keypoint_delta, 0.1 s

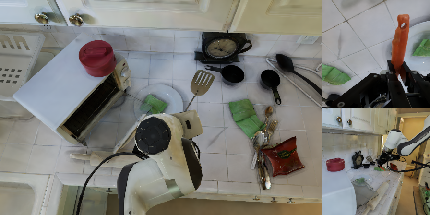R 44 707 243, 19 92 35, -87 -1 49, 14. Camera 887, 0 91 41, 100 1 0

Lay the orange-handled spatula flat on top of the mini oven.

R460481500490498510514499495
